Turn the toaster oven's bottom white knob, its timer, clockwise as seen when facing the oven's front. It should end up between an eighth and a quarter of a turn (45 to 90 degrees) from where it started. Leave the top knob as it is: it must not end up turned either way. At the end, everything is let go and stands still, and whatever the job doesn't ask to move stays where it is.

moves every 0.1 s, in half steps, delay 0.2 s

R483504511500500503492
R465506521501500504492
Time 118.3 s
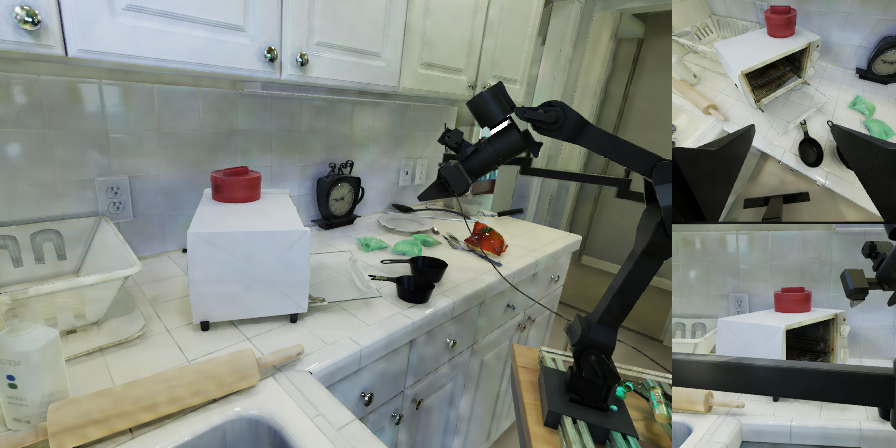C518 R543544432430564532541499591087

R442514538503502509493
R429516547504502513494
R419522559504502516491
R414526564504500516495
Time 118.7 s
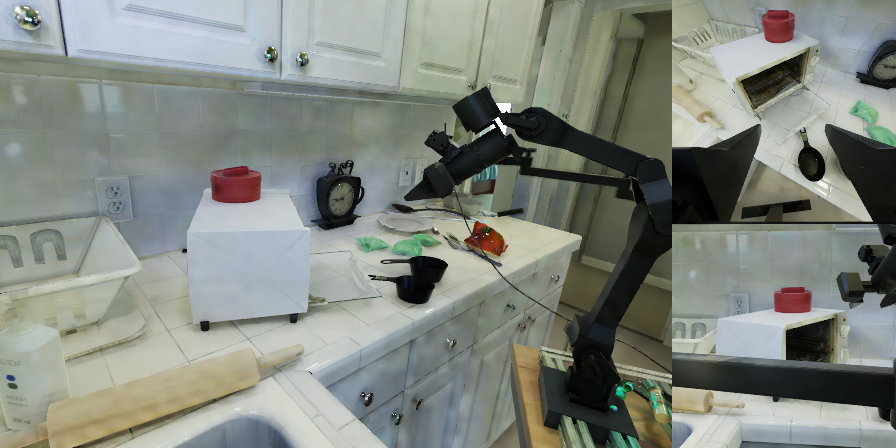C518 R535546437428561533542499591071

R417532569505500514489
R421532571507500516500
R427538574507502516489
R430540574507502516500
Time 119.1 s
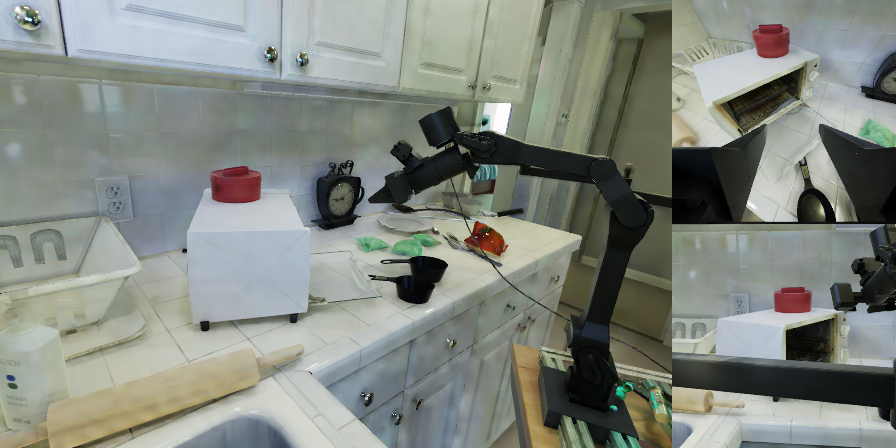C518 R518552451422552535542501591055

R434546576507502516489
R437548576507500516500
R441554577508500514489
R444558577509500513500
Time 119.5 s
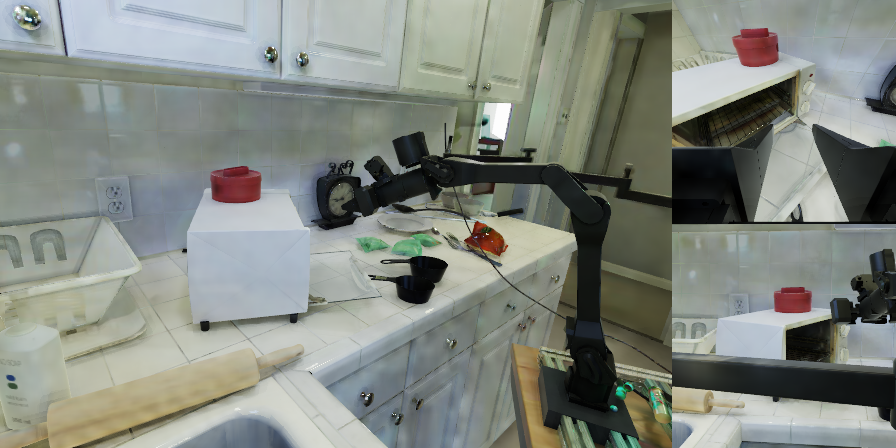C518 R504561466418542538543502590040

R448562576511500515488
R449562575511500515500
R452560566508502512500
R456552558507502510506
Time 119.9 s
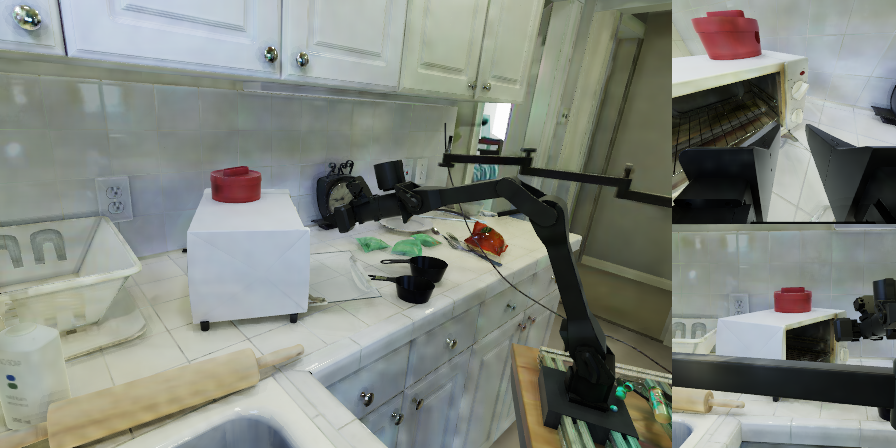C518 R494574481414532541543500590023

R460544543505500509500
R466534534505500506500
R474522522
R480514513
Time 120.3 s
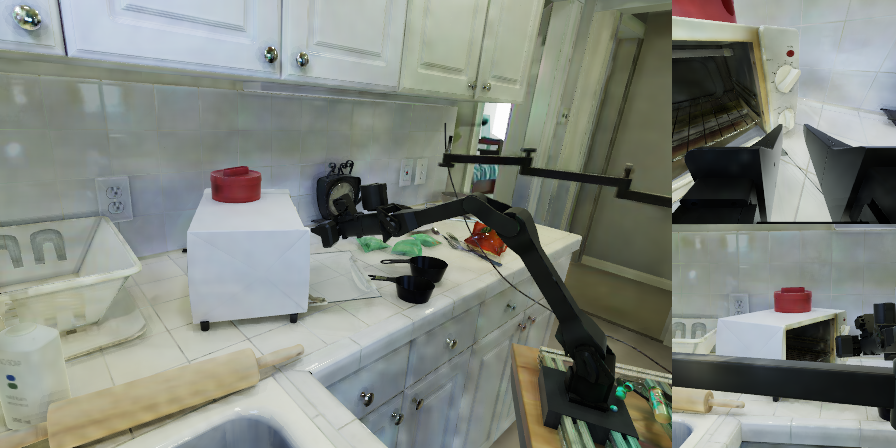C518 R485585492413525543544499590023

R488502505
R497498503
hold
hold
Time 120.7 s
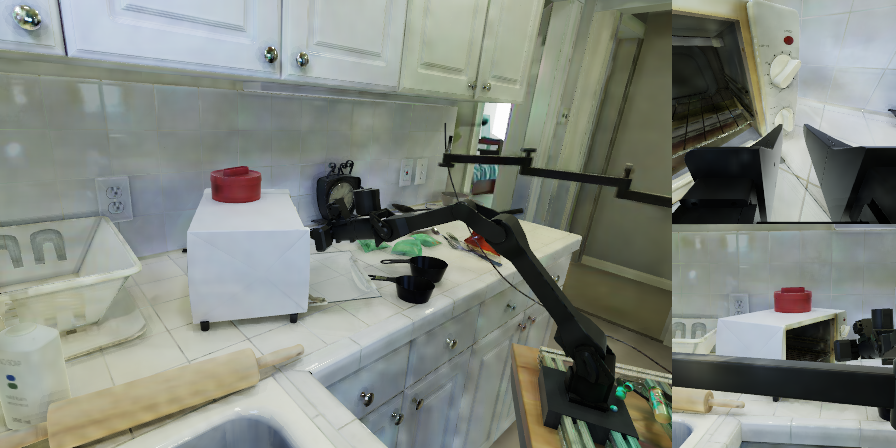C518 R482588494413524542543499590023

hold
R488502505500498503500
R478506509500496506500
R471504513500496506500
R473506512500494506500
R474502510
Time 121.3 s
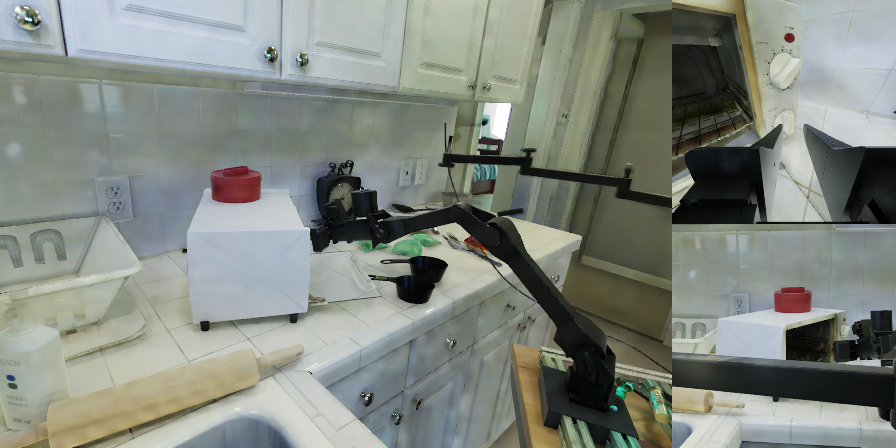C518 R479589495412522541542499591023

R476504509
R481502509
R488496508
R494500511491502503500
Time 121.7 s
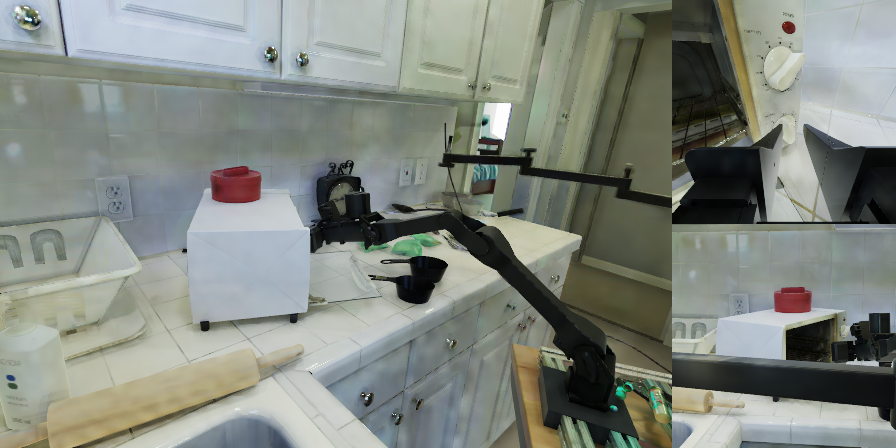C518 R474590498410520539540500592023

R497504517484504507500
R498502515477506511500
R500506511473506512500
R500510511470506512500
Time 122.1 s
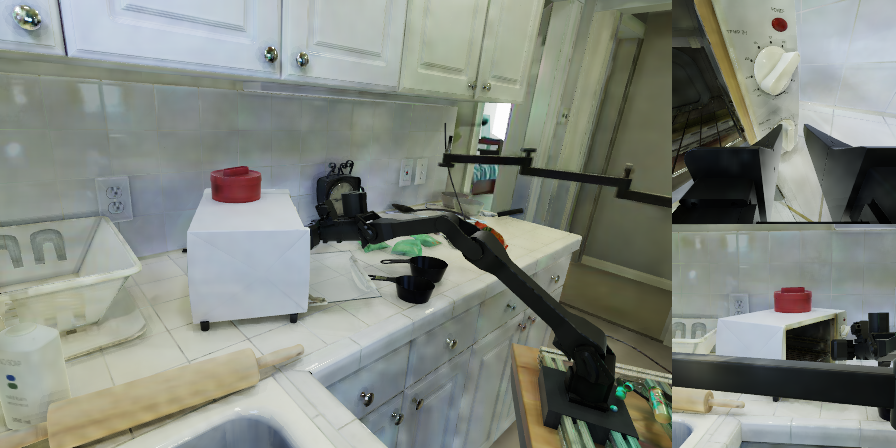C518 R473590500410520539541508591024

R498512510470506512500
R501512510473506512500
R501516510471508510500
R500518508473506509500
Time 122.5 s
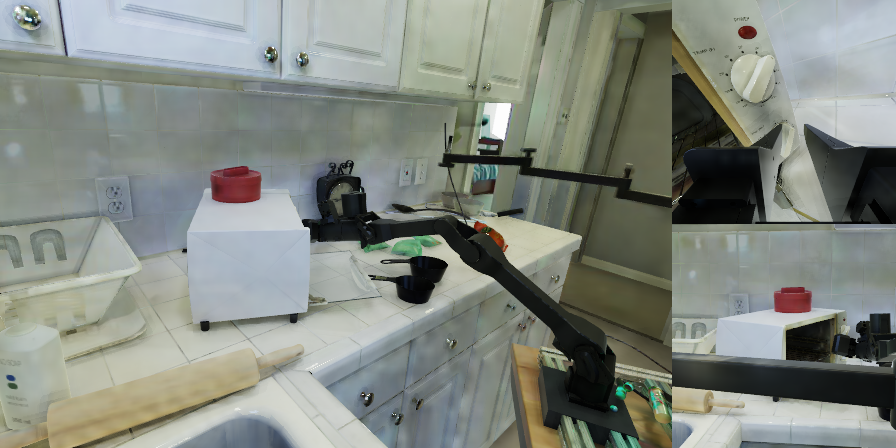C518 R473590501410520539543529586024

R500518508477506508500
R501514507484504504500
R503514506489502502500
R503512503494502500500
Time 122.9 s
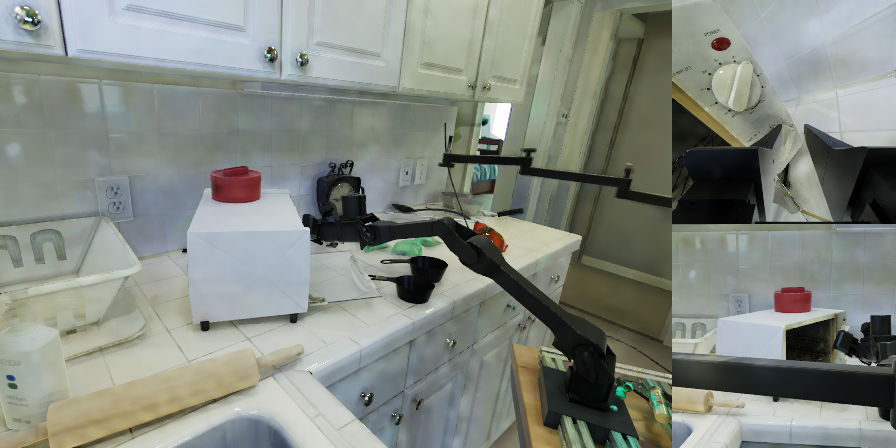C518 R472591503410519539544545578024

R503512503
R501512504
R501512501
R503510503
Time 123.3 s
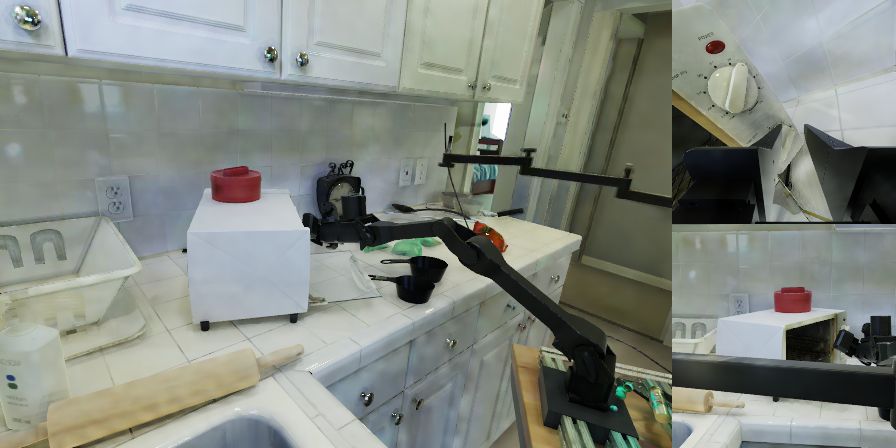C518 R472591503410519539544548576025

R503510503
R501512501
R500510503
R503500500
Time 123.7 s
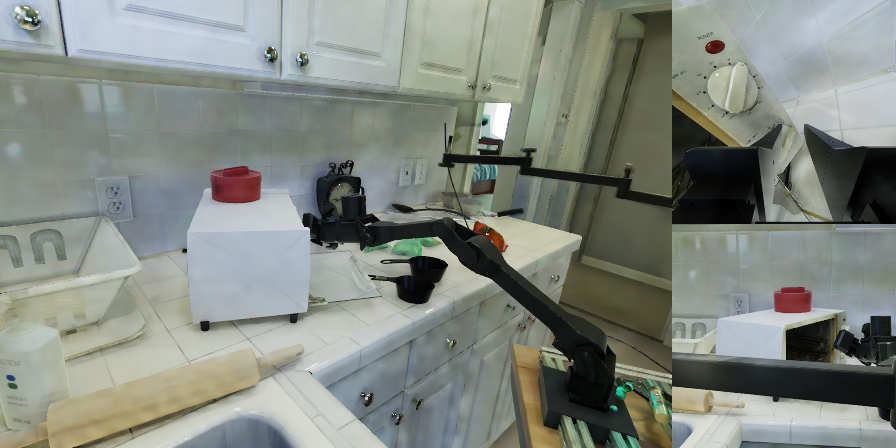C518 R472591503410519539544548576025

R506484497
R517486492501500499508
R526486487504500499508
R542480480512498495518
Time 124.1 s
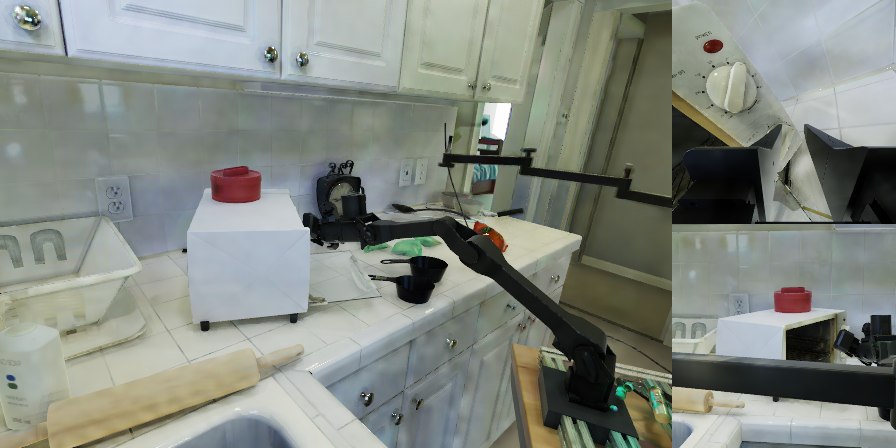C518 R473592502411522539545548575026

R552470473519496494513
R556468472524494491519
R553470472527494491510
R538478479523496492508
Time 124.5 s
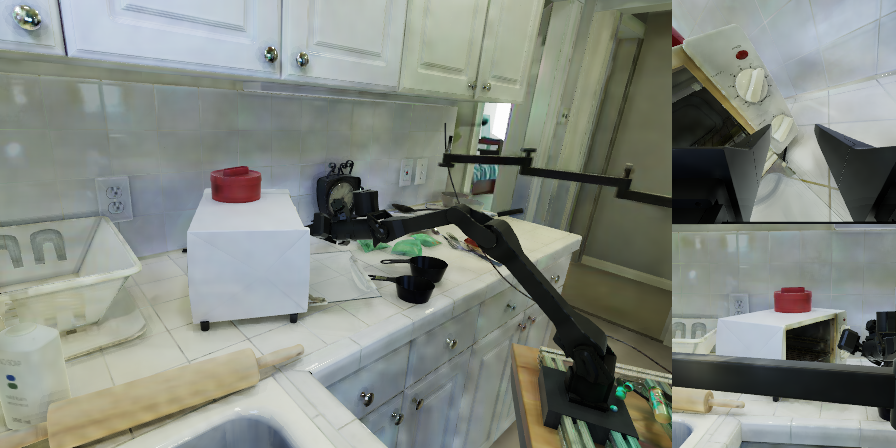C518 R482588499411522540546539580050

R523484487517496495500
R509488492509498497500
R503492497
R500494497
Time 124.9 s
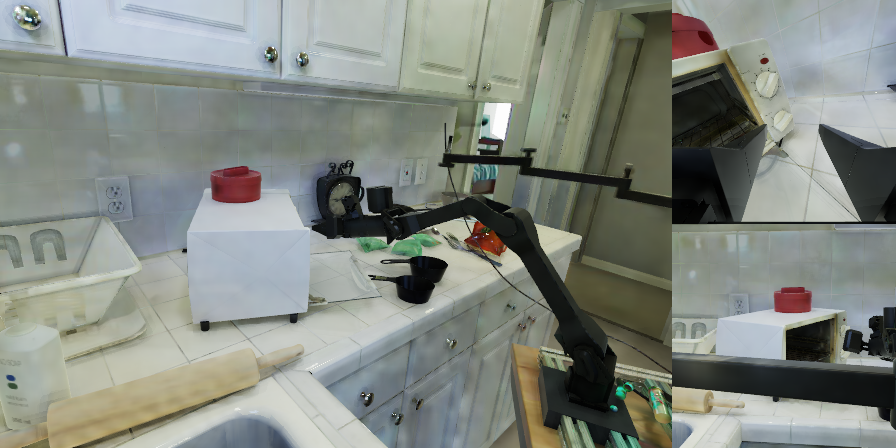C518 R489584495411521540544525586059

R501494499
R500494500
R500494500
R500494500
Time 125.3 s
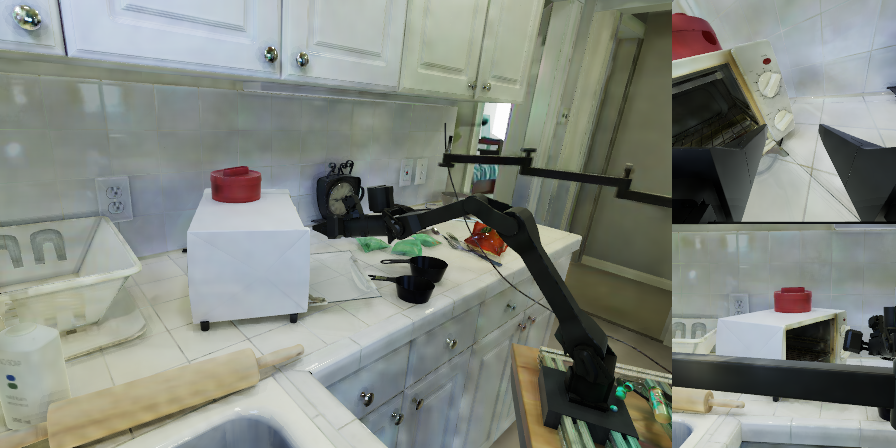C518 R489584495411521540544525586059

hold
hold
hold
hold
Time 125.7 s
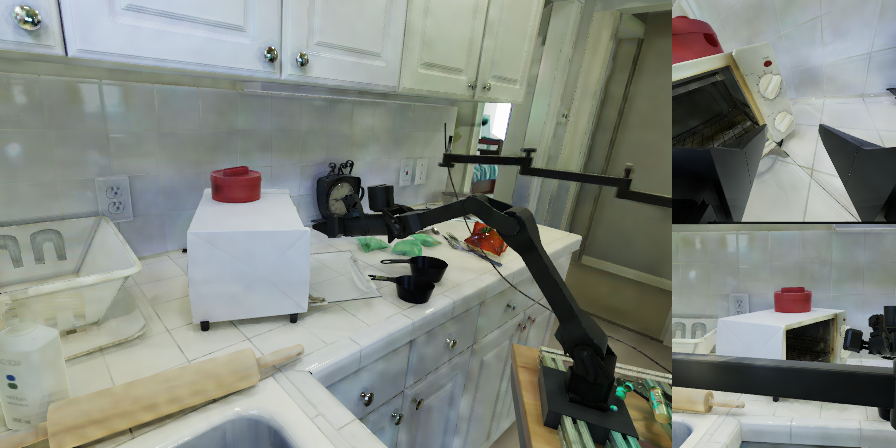C518 R489583495411521540544525586059

hold
hold
hold
hold
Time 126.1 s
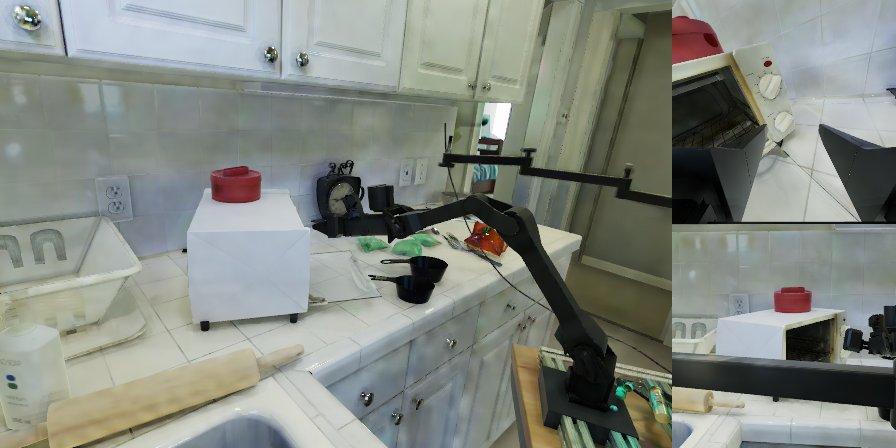C518 R489583495411521540544525586059

hold
hold
hold
hold
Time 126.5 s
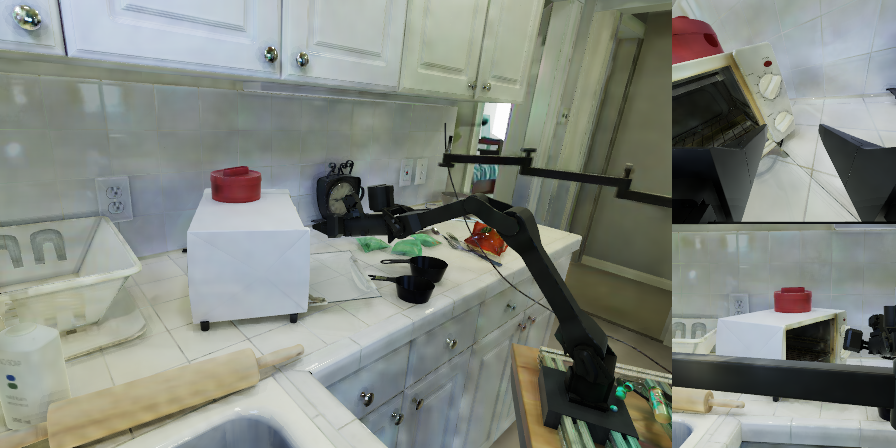C518 R489583495411521540544525586059

hold
hold
hold
hold
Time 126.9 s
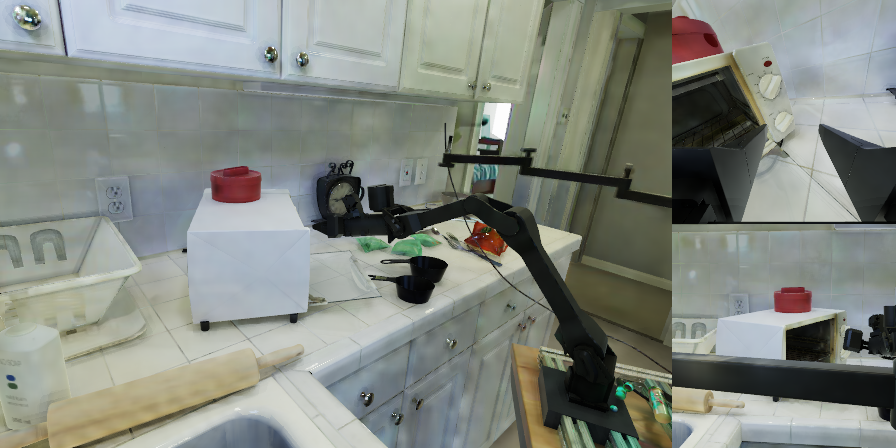C518 R489583495411521540544525586059

done
